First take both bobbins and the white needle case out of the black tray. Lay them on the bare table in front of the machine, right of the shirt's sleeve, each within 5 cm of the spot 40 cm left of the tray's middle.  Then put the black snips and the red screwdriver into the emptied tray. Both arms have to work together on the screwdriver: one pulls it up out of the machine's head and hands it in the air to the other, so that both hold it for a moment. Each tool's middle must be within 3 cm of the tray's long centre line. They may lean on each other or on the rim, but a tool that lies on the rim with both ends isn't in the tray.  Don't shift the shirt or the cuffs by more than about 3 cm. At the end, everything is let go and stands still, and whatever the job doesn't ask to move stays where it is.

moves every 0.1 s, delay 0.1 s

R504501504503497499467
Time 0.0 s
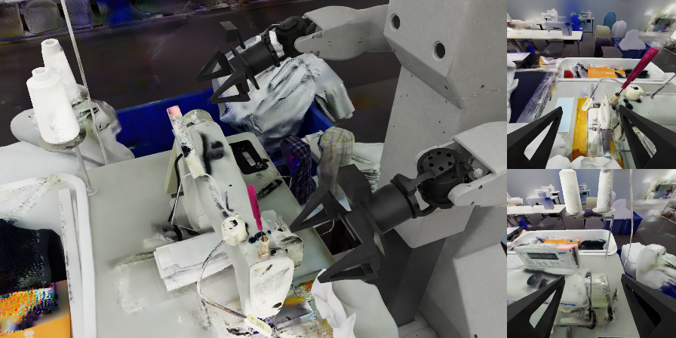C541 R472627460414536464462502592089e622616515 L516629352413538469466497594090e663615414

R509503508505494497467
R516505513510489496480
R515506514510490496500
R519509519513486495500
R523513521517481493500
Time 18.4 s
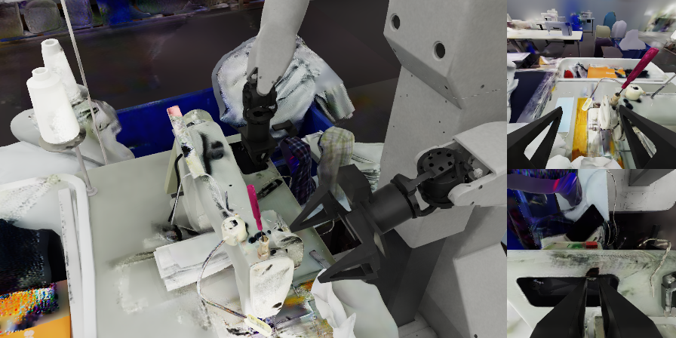C541 R501699482499600500537500407018e536587568 L516629352413538469466497594090e663615414

R499499502500501500506
R501500502
R501501501
R501500501
hold
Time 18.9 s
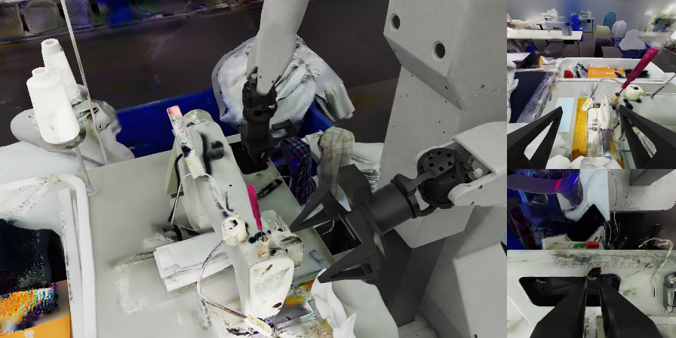C541 R501699482499600500537501407018e535585569 L516629352413538469466497594090e663615414

hold
R500489500
R500477500
R502458496500507499500
R503445493500515500500
R508458470499522501500
R516478451499525501500
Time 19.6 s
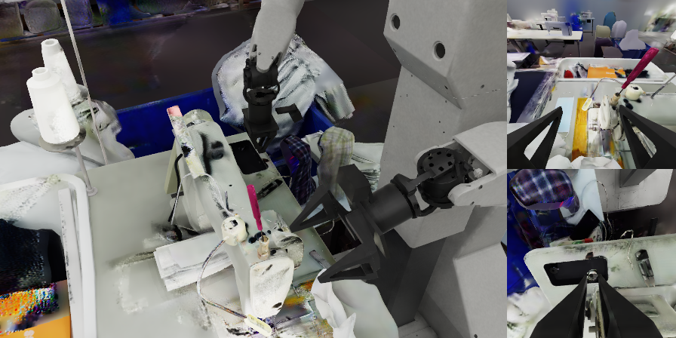C541 R501680479498600502518502402018e535583570 L516629352413538469466497594090e663615414

R523495436498523500500
R527500447497512497500
R521500452498512498500
R509500471500510500500
R509500462499513501500e513528471
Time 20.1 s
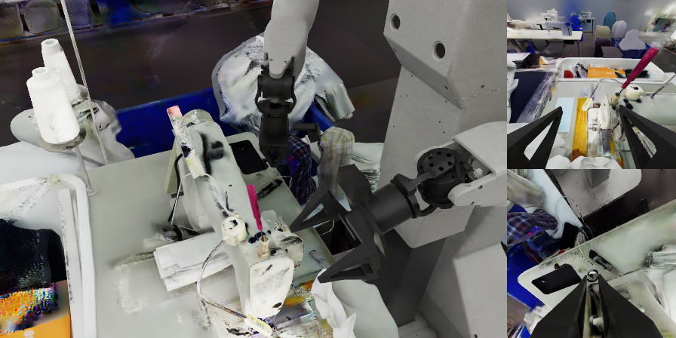C541 R510679458500600502488502401018e538596558 L516629352413538469466497594090e663615414

R510499466499510501500e512524475
R519499451499515500500
R524500440499520500500
R528500429498524500500
R529498419497525500500e518538431
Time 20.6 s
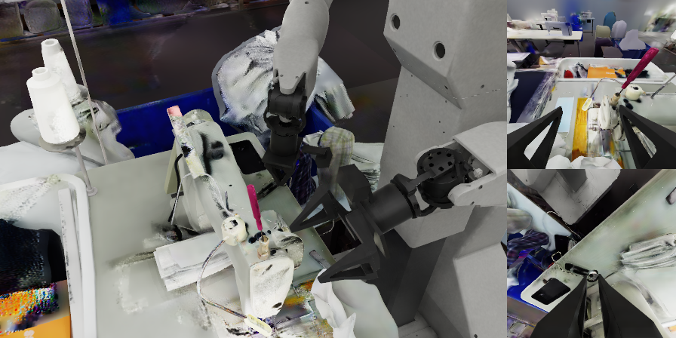C541 R516679439498600501462501407018e543608542 L516629352413538469466497594090e663615414

R529498416498527499500e517534425
R523498412499529499500e515530418
R518496407499530500500e514526411
R513501407498530501500e518522410
R511507409498530501500e524518409
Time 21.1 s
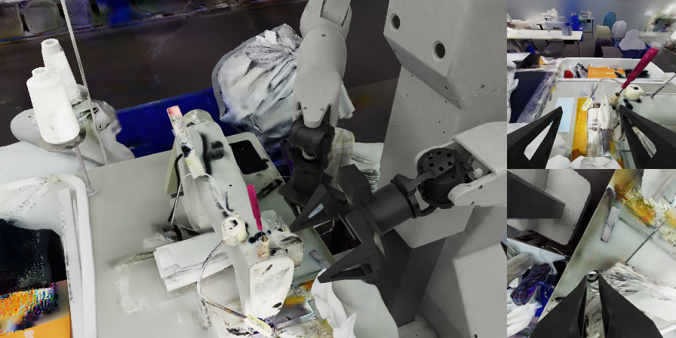C541 R524681415500600501436501423018e549619520 L516629352413538469466497594090e663615414

R510519429499522500500e527514426
R508528449499514499500e527510443
R506529468499508500500e524507462
R507524487
R505516499
